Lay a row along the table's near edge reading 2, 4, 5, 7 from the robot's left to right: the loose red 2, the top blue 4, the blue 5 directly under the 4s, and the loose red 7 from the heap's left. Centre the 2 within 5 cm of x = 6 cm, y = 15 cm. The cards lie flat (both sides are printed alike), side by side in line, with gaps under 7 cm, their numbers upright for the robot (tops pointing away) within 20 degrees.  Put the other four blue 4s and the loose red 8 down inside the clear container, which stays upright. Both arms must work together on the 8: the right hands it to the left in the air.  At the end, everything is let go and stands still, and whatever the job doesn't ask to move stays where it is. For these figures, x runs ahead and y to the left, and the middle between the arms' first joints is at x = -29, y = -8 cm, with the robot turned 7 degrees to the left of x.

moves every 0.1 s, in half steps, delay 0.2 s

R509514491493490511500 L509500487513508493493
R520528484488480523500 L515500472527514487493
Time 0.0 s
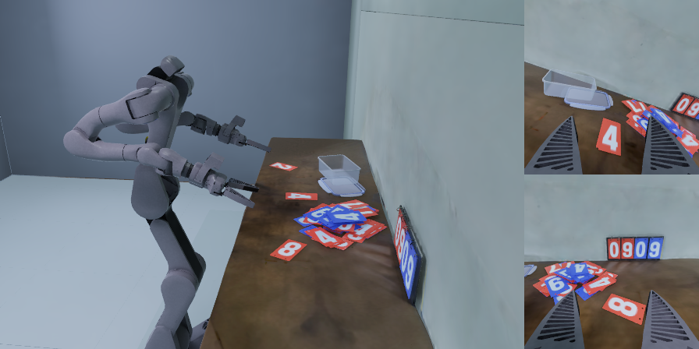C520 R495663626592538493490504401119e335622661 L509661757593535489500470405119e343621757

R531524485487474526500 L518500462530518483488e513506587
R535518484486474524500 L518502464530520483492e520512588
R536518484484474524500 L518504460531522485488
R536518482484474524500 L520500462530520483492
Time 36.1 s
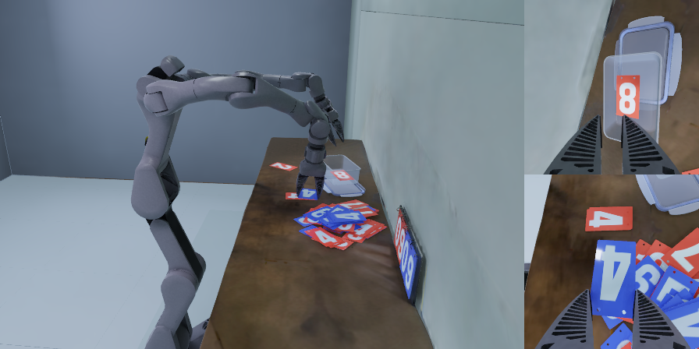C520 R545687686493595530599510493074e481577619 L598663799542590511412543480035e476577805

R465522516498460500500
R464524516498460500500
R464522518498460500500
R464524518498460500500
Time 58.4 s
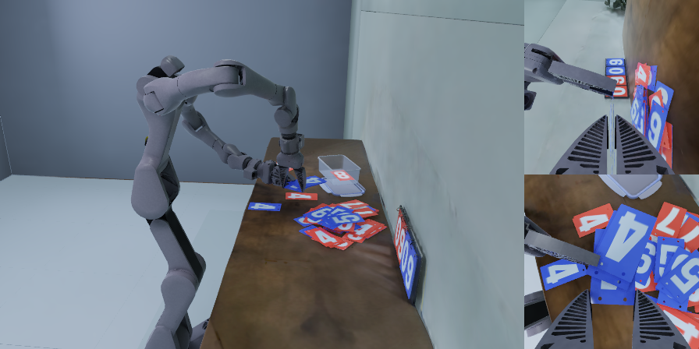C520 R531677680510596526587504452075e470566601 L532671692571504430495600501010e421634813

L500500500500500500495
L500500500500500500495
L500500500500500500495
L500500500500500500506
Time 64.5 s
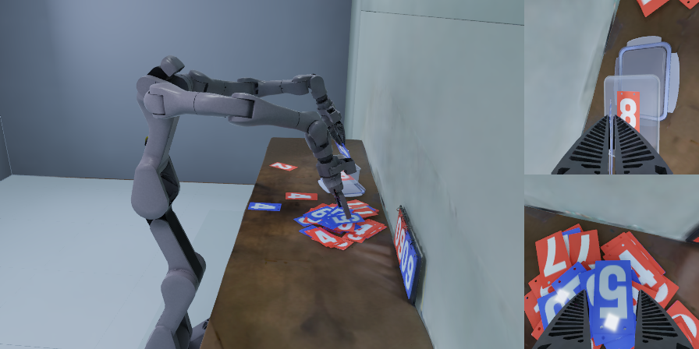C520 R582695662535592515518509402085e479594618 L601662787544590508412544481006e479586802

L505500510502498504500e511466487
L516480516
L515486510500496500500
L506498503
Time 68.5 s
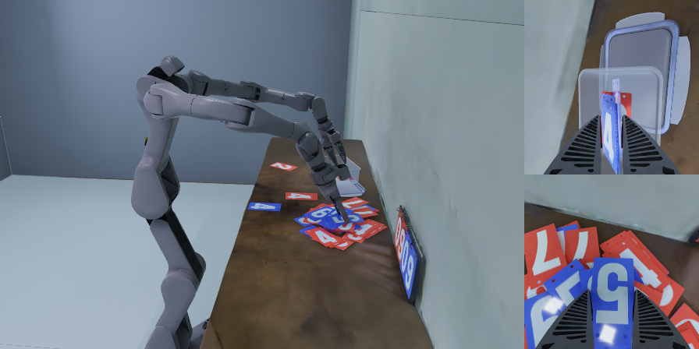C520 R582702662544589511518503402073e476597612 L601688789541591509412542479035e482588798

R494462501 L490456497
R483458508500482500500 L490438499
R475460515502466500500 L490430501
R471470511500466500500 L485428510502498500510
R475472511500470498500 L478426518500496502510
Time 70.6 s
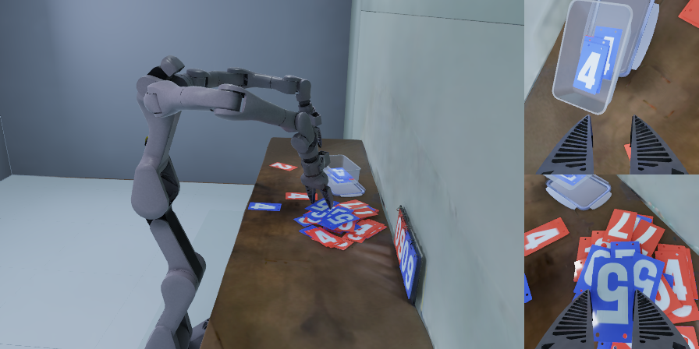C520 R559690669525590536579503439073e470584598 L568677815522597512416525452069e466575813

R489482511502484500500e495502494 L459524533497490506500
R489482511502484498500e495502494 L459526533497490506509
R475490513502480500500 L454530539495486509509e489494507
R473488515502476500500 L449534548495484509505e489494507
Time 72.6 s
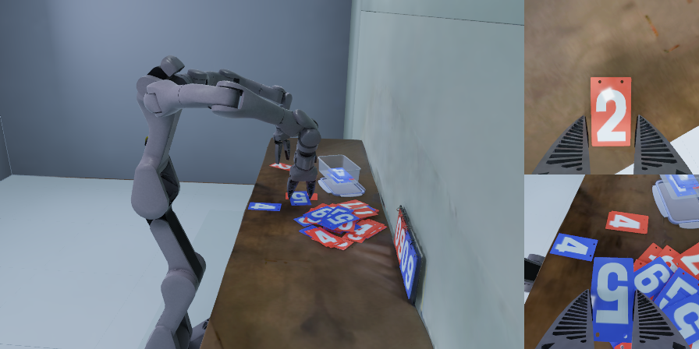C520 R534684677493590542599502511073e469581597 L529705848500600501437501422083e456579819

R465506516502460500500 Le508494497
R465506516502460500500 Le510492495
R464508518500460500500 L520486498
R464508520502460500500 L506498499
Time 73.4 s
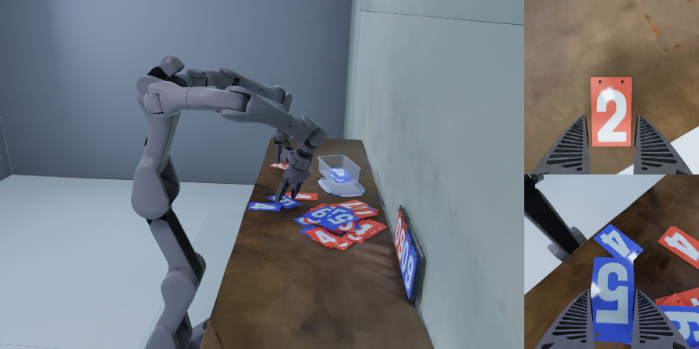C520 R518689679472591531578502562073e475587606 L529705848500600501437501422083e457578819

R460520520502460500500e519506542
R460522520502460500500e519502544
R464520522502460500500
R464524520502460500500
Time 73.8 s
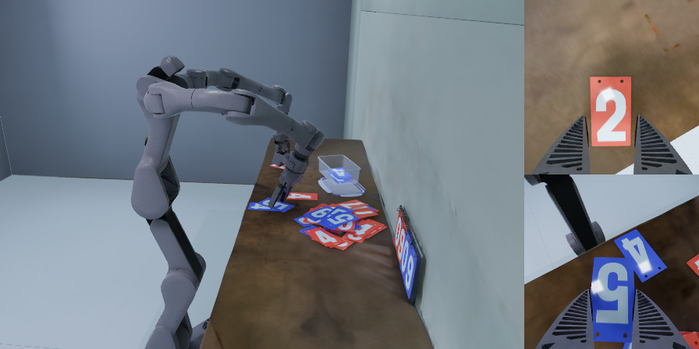C520 R509694681464591522558503582073e478590612 L529705848500600501437501422083e457578819

R473518515502476500500
R478514516502480500500e509492529
R477516515502476500500e512490535
R482508520502476498500 Le508492495
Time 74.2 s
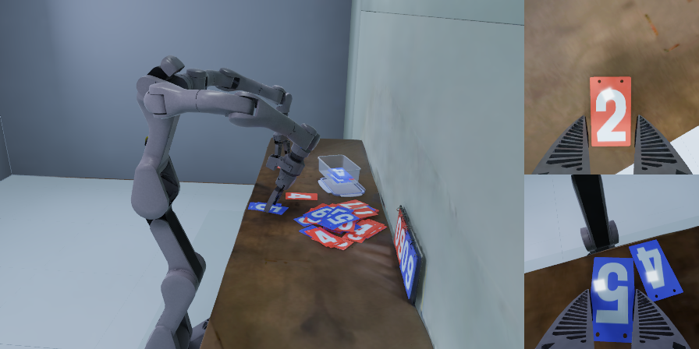C520 R502699682460591514538503592073e480593619 L529705848500600501437501422083e457578819

R488504517502484498500 Le510490495
R489504509502486500500 L520486500
R489506507502486500500
R489508507500488500500e507492525 L492504501
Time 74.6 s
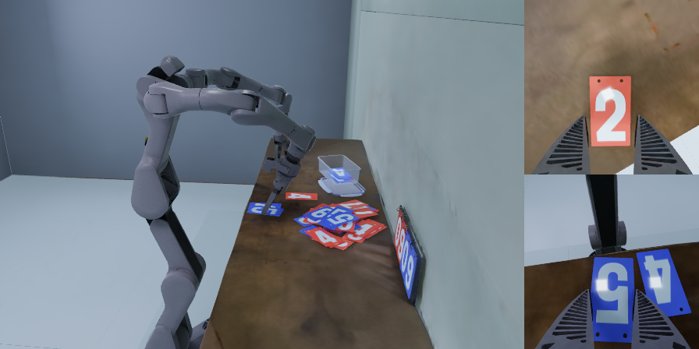C520 R499702683459591509526502597073e481592624 L529705848500600501437501422083e457577819

R489504513502490500500e507486527 L494504501
R498496514502490500500
R497498512502490500500
R491504509502490500500
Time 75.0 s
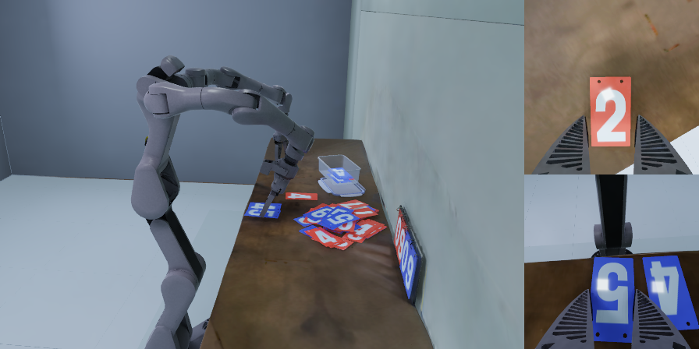C520 R496704683459591505518502598073e482592628 L529705848500600501437500422083e458577818

R491504509502492500500e504492518
R493500511e504490516
R503492512
R503492508
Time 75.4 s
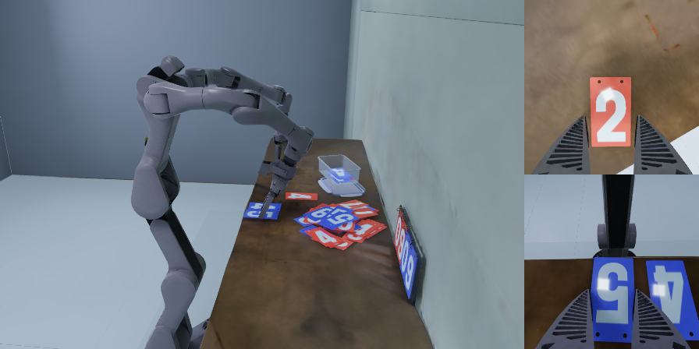C520 R495706683458591503513502599073e483592630 L529705848500600501437501422083e458577818

R503494508
R503494508
R501496506
R500496502
hold
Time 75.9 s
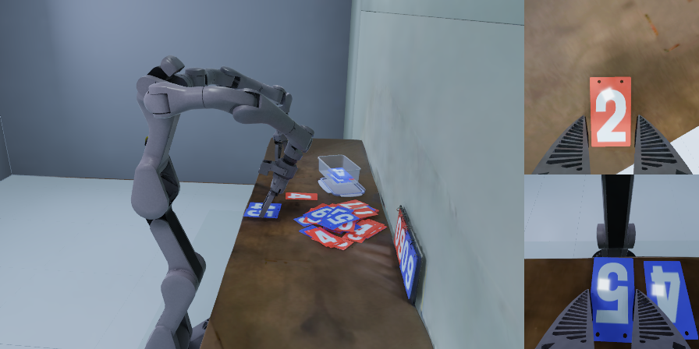C520 R495705684458591503512502599073e483592631 L529705848500600501437501422083e458577818

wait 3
R500506502500496502500 L502510500
R500510504498494502500 L504518500
R494516505 L500520498
R494512505 L498514498
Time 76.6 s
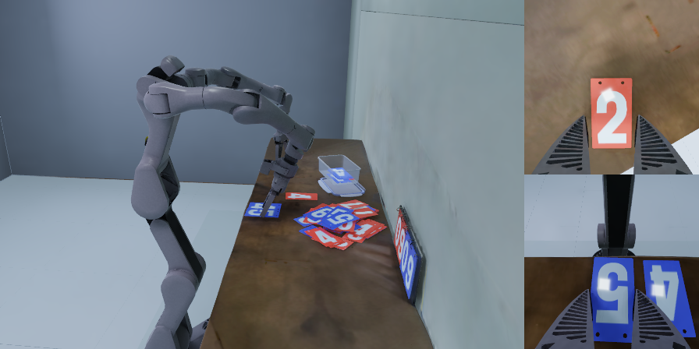C520 R496705684458591503511502599073e483592631 L530705848501600500437501422083e458577818

R496510500 L498514500
R496510500e502498516 L498514500
R496512500e502496518 L498512500
R502504502 L498512500
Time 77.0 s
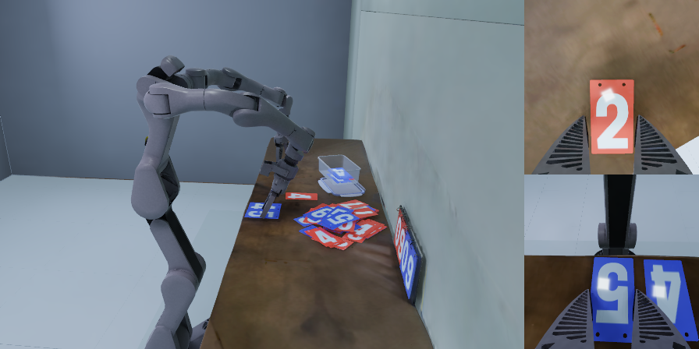C520 R495707684457590502510502599073e483595634 L531708848501600500437501422083e460578817

L496512500
L496510500
R500502496 L496510500e513498493
R500502496498498500515 L496508500500498502495e511496493
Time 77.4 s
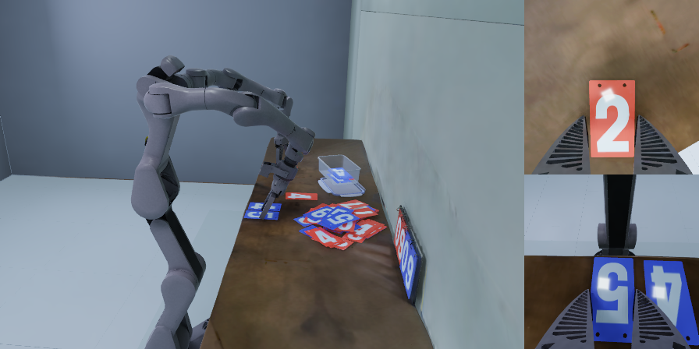C520 R495708685457590502509502600073e483594635 L531710848501600500437501422083e461579817

R500500500500500500515 L500500500500500500495
R500500500500500500509 L500500500500500500495
L492504503500498502495
R502500496 L496502500500500502495
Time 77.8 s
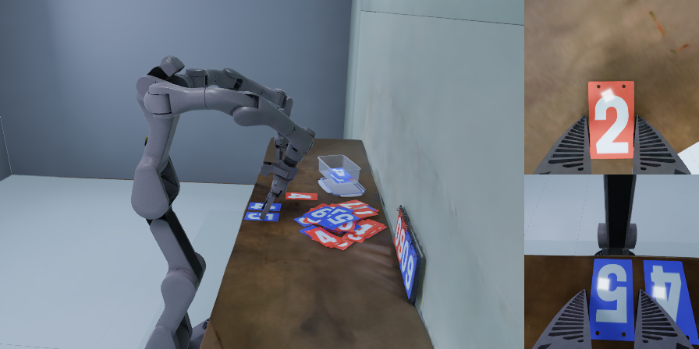C520 R495708685458591502509502600085e483594636 L531710847501600500437501423078e461578817

L498500500500500500495
L498500498500500500495
L498500500500500500495
L498500500500500502495
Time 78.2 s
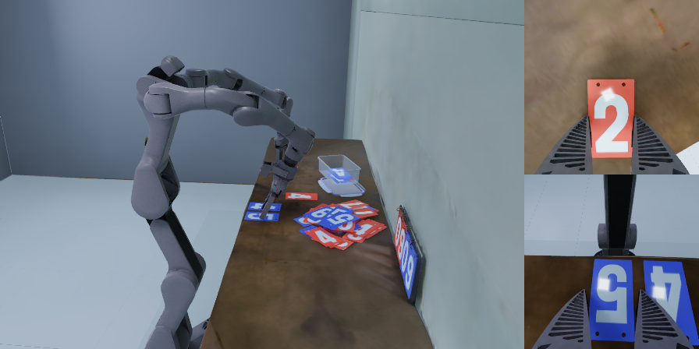C520 R495708685457590502509502600086e483594636 L530711848500600500437500422071e461579816

L496500500500500502495
L496500500500500500495
L496502500500500500495
L498502500500498500495
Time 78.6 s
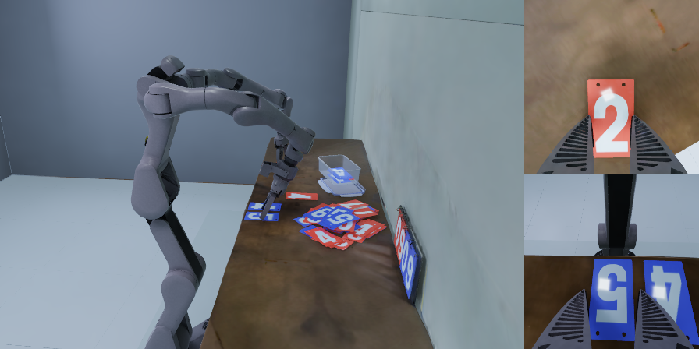C520 R495708685458591502509502600086e483594636 L530711848500600500437500422065e462579816

L498502500500498502495
L498502502500500502495
L496502500500500500495
L494502501500500500495
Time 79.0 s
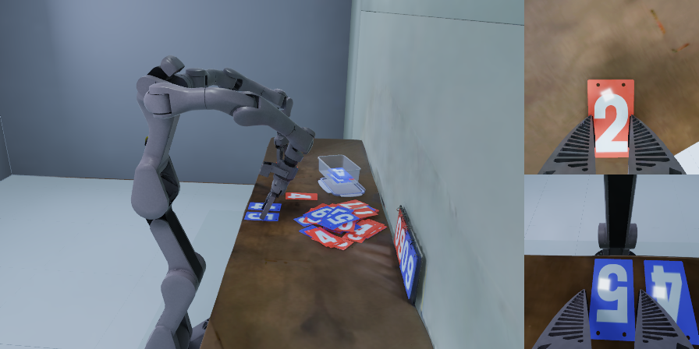C520 R495708685458591502509502600086e483594636 L531711848500600500437500422058e461579817

L494502501500500502495
L496502500500500502495
L496502500500500502495
L494502503500500502495
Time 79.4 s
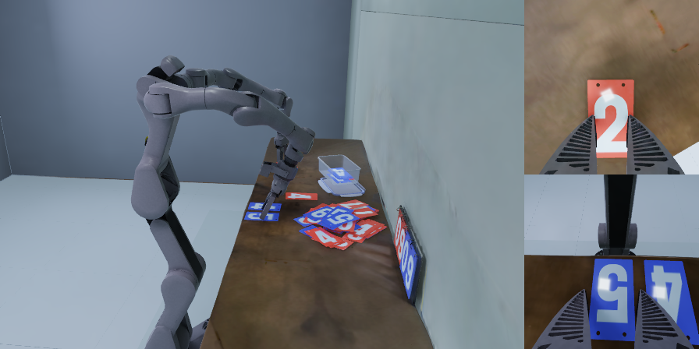C520 R495708685458591502509502600086e483594636 L531711847501600500437500422052e461579817

L494502501500500502495
L494502501500500502495
L496502500500500500495
L496502500500500500495
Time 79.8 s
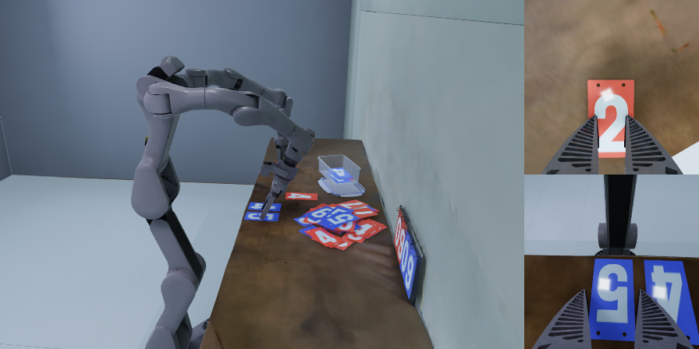C520 R495708685458591502509502600086e483594636 L531711848500600500437500422045e461579816

L498502500500500500495
L498502502500500500495
L498498500
hold
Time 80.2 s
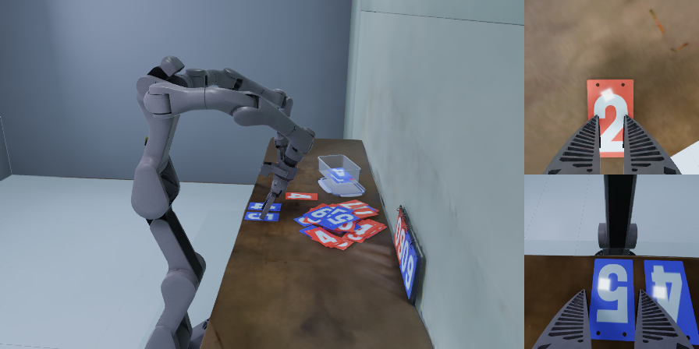C520 R495708685458591502509502600086e483594636 L530711847500600500437500423039e461579817

hold
hold
hold
R504478502500502500500 L500496502500498502508
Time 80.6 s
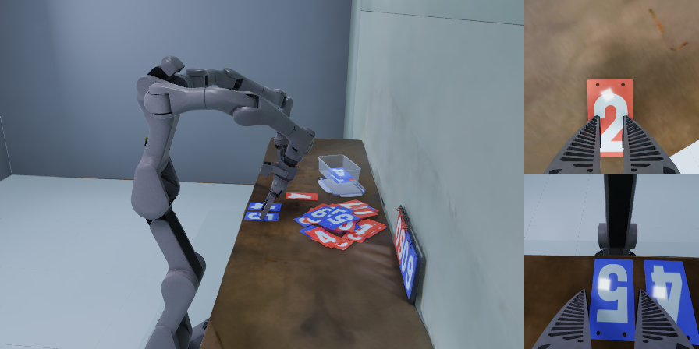C520 R495708685458591502509502600086e483594635 L530711847500600500437500423037e461579817

R511454505502504500500 L502492502500498502508
R527448509502520502500 L504494502500500500527
R539454512502534504500 L504496500500500500524
R548460513502540502500 L502498500500500500527
R550462513502540502500e500478478 L502498500500500500517
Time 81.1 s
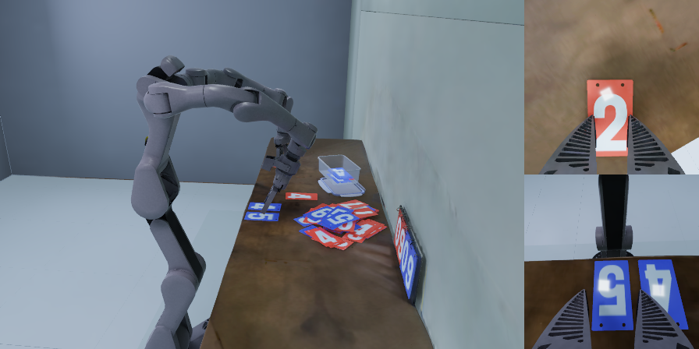C520 R498700685457590505518503598086e483590633 L530710848499600500437500422060e462578816

R548460513504540502500 L502498502500500500508
R549462509502538502500
R549464509502540502500 L502502500
R549466511504540502500 L502504500
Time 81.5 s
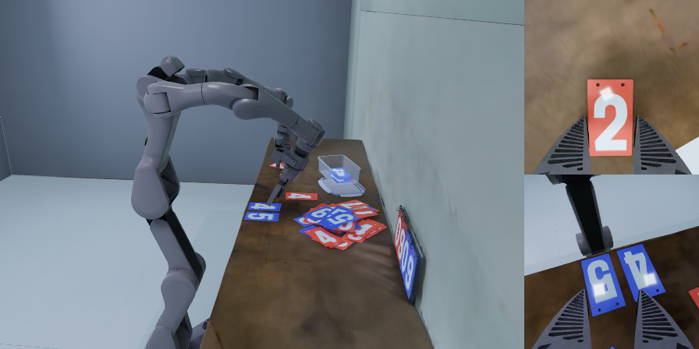C520 R508693688458589519545502589086e483586629 L530710848499600500437500422080e462578816

R552468513506540501500 L502506500
R554472514504540502500 L502506498
R554476514504540502505 L502506498e508492495
R554478516506540501505 L502506500e508490495
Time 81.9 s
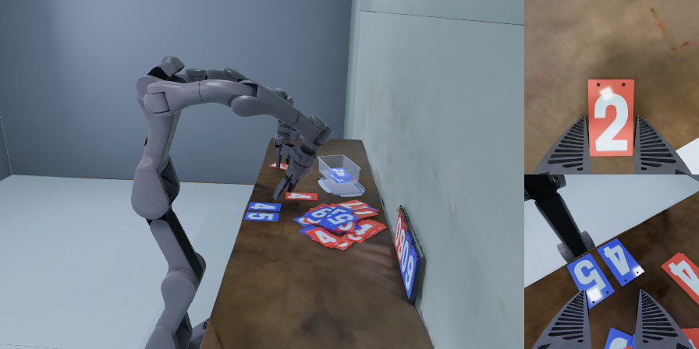C520 R516687690463588530565502576086e482583624 L530710848499600500437500422080e462579816

R500500500500500500500 L500500500500500500500
R500500500500500500500 L500500500
R507498509502508502500
R509498505502506500500
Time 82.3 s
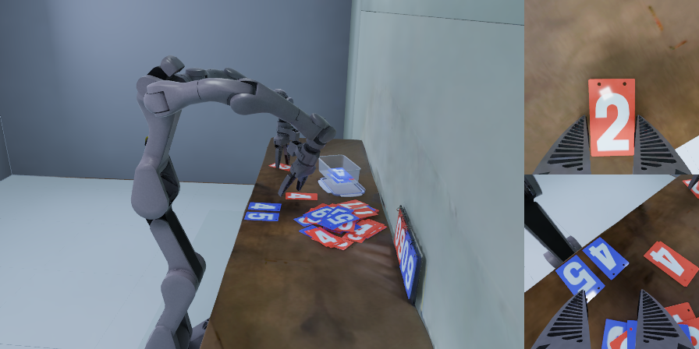C520 R524685691468588537578502562090e481581622 L529711847498600500437499422080e462579816

R503498506
R503496506
R502498504
R502498504
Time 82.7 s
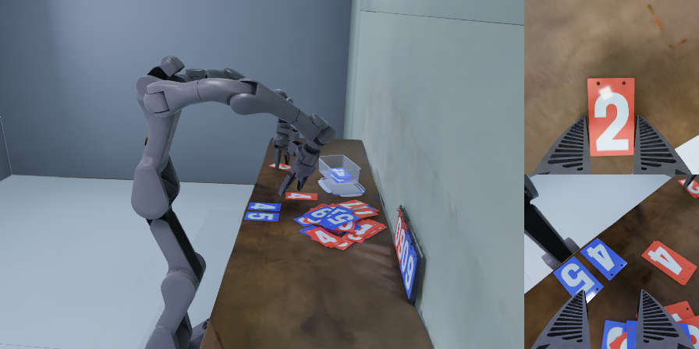C520 R524685692469587538580502560090e481581621 L529711847498600500437499422080e462579816

R502498504
hold
hold
L502500498
L501502494500498498500
L501504494
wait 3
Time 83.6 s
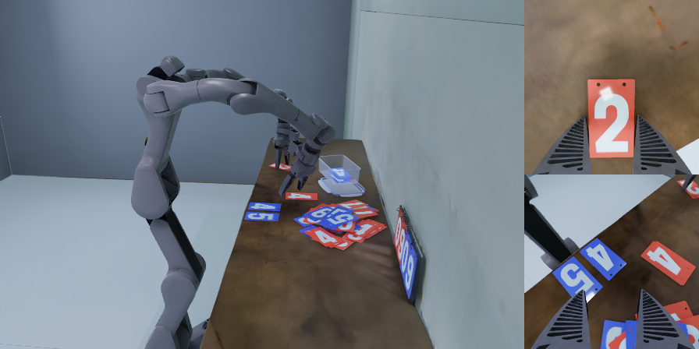C520 R525684692469587538580502560090e481581621 L529711847499600500438500422080e461579817

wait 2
L500500500500500498495
L500500500500500498495
L500500500500500500495
L502500500500500500495
L500500500500500500495
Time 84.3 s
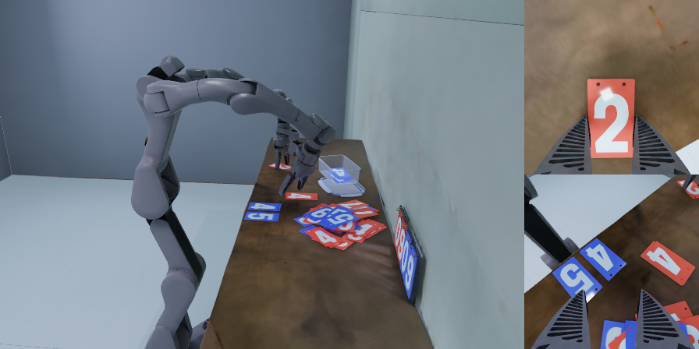C520 R525684692469587538580502560090e481581621 L529711847500600500438500422075e461579817

L498500498500500500495
L498500498500500500495
L500500500500500500495
L500500500500500500508
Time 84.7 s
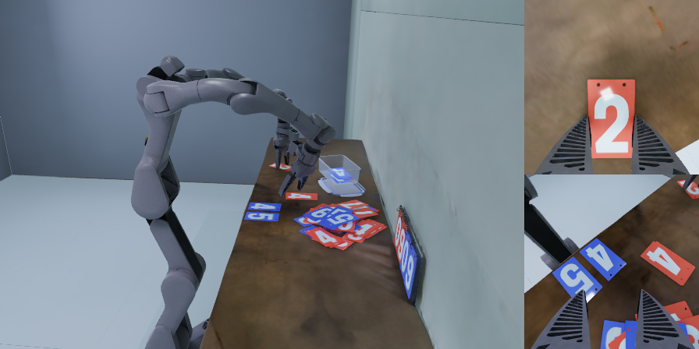C520 R525684692469587538580502560090e481581621 L529711847500600500438500422073e461579817

hold
hold
hold
R525500505502518502500 L499484490
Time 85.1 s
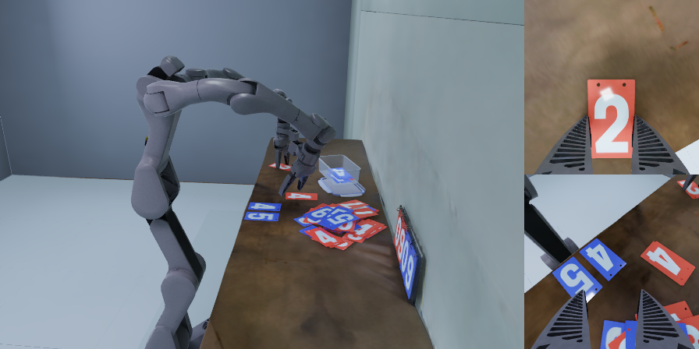C520 R525684692469587538580502560090e481581621 L529711847500600501438500422073e460578817

R551498509504534502500 L496468478500498500500
R555502504502536502500 L492470459500492500500
R549502505500530502500 L490480441500490500500
R541502504500526502500 L492484443500490500500
R537504504502524502500 L490486443502490500500
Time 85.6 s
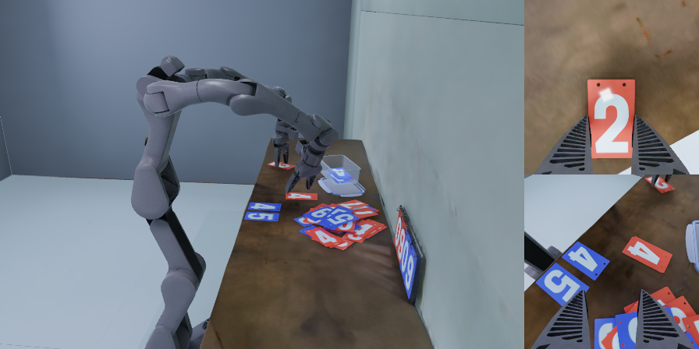C520 R533683694476586545589501545090e481581620 L527707842499600500440499420073e458576819

R535506504502526502500 L489486437502490498500
R536506502500528502500 L487486433500490498500
R520504500500516500500 L490490465500494500500
R522500502500514500500 L492492465502494500500
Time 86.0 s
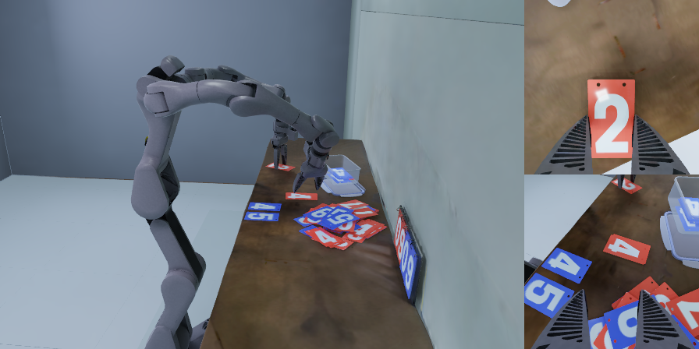C520 R543684696486585551597501525090e481582620 L524705827499600500447499415073e454575820

R532500503502522500500 L492492445502490500500
R539502504502526500500 L483494435502490502500
R520502498500516500500 L488498467
R520502500500516500500 L488500467502496500500
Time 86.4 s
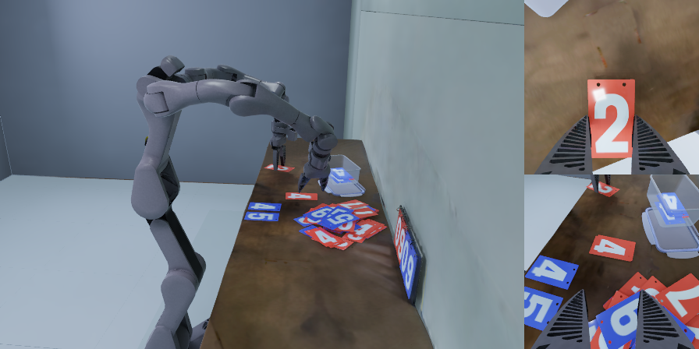C520 R549685697493584554599501511090e481582619 L522703815500600499452499412073e454574820

R530502501500522500500 L486498445502492500500
R534504502502526500500 L483498437502492500500
R520502500500516500500e497506492 L490500467
R518502498500516500500 L492500467502496500500
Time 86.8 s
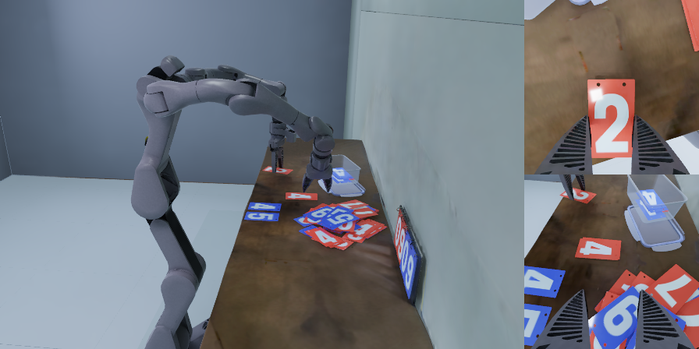C520 R556685698501583555600500497090e480581618 L519702805499600499457499410073e455574820

R524512495500522502500 L490500445502492500500
R526514499502526502500 L491500435502490500500
R514510500500516500500 L500498464e513488493
R512512499500514502500 L504498463502494496500e513486493
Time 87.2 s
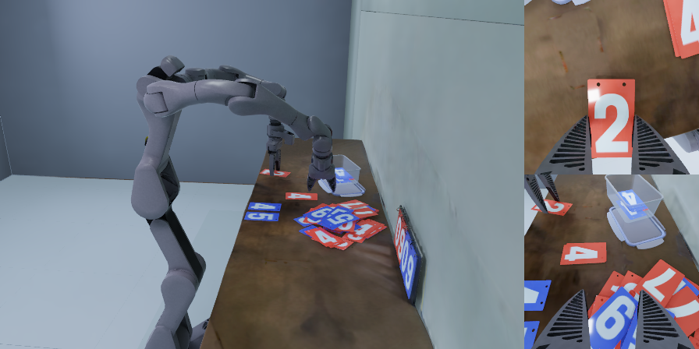C520 R562685699510582556598500482090e480581617 L515702794498600500462499408073e457574819

R525508503502522500500 L514488440499492494500
R530514503502526500500 L504492429500490496500
R512512501500514502500 L502498460502494496500
R514514500500514502500 L500502460502494496500
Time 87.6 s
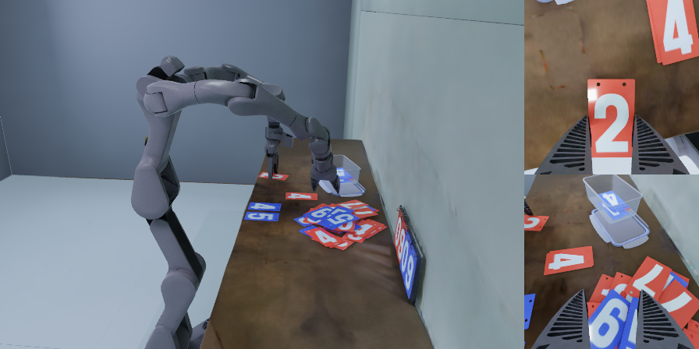C520 R568687700519581555595500468090e480582617 L513702783498600499467499405073e460572817

R526514503500522500500 L494504442502490498500
R528518503500526500500 L492504430500490500500
R510514503500514502500 L498502460500494500500
R512516503500514502500 L496506460502494498500e524484481
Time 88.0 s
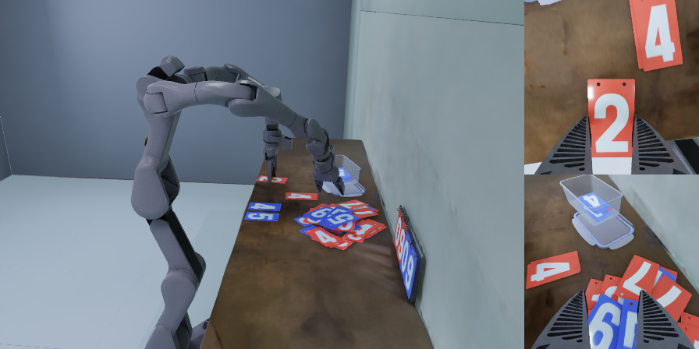C520 R573688700526581553590500457090e480583617 L511702774499600500472500404073e462573816

R527518505500522500500 L488508443502490498500e531480474
R531522505500526500500 L508494425499490494500
R512518503500514500500e501524506 L507498457
R514518502500514500500e501528508 L496506460502496500500
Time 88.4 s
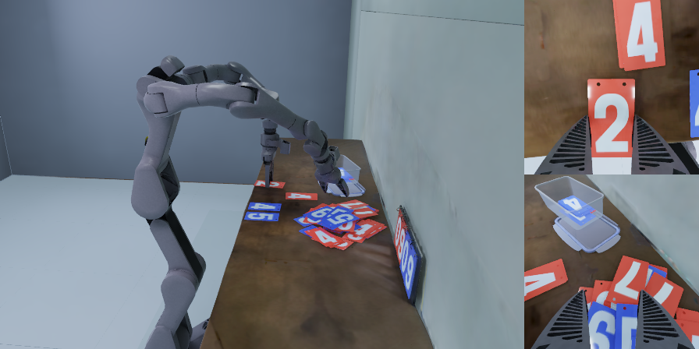C520 R580690701535580549582500442090e481586620 L508704762499600500479499402073e468570811

R524524497500520500500 L488510449502492500500e537486466
R522524502500520502500 L488510447500494500500e536480462
R515520504500516502500 L503500453500496498500
R506514503498508500500 L503498474
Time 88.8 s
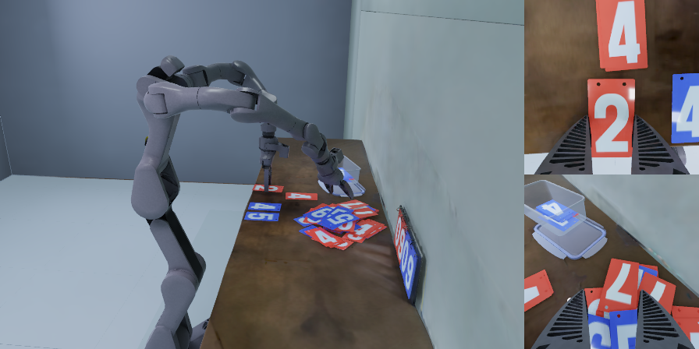C520 R586692701542579545573499432090e481590622 L505705752498600500483500401073e473569806

R506514503500508500500 L498502480502496498500
R512514503500510500500 L498504478e519478472
R510516503500510500500 L498504478e522470465
R509514505500508500500 L512496479500498496500
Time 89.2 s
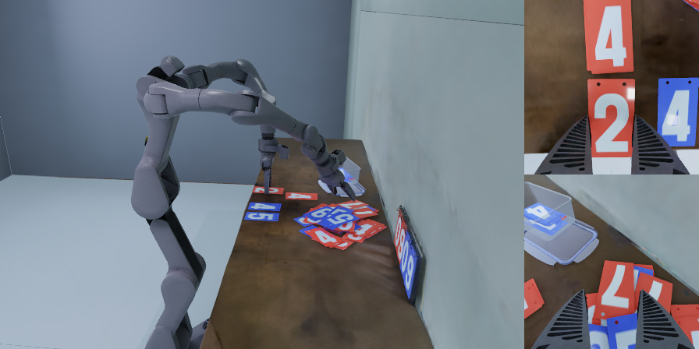C520 R589694701546579541567499426090e481593625 L504706746499600500486500401073e477567802

R506512503500508502500 L506498483
R504510502500506502500 L498502486e513478474
R502510502498504500500 L499502488e515472468
R502510502498504500500 L511494487500498498500
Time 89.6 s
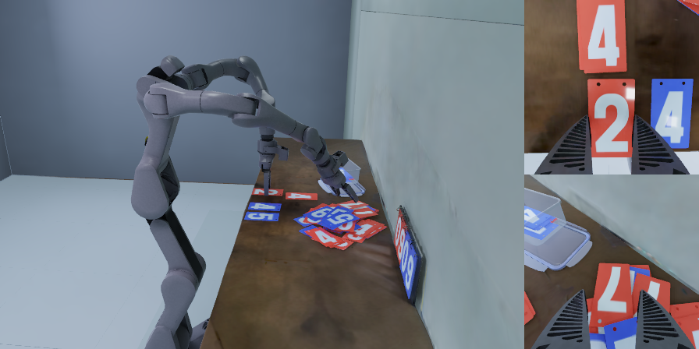C520 R592696702549578538562500422090e482596627 L504706743499600500487500401073e480563797

R502508504500504500500 L507498487
R502508502500504500500 L503502492
R500506502 L503502494e506484481
R498504504 L502500496e504484483
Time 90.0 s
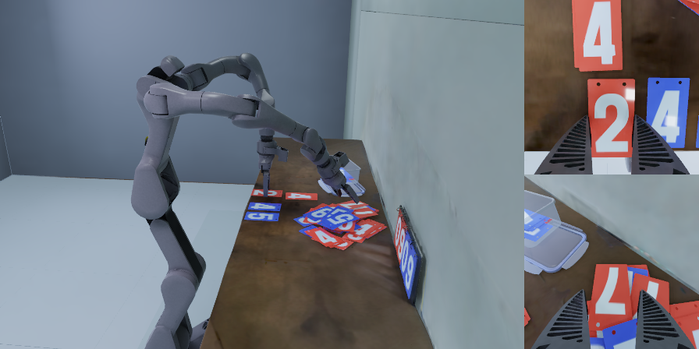C520 R593697702551578536559499420090e482597629 L504706741499600500488500401073e482560793

R496502502 L510496499
R496502502 L506498499
L504500500
hold
